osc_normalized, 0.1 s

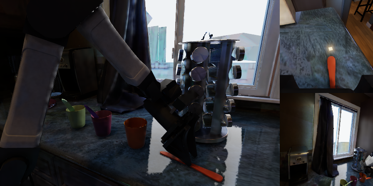R 282 -297 16, -16 -82 -55, -98 21 -2, 40. Camera -81 -337 297, 85 46 -26, 47 -88 -2

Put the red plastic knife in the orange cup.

[0.004, 0.001, 0.003, -0.009, -0.002, 0.003, -0.09]
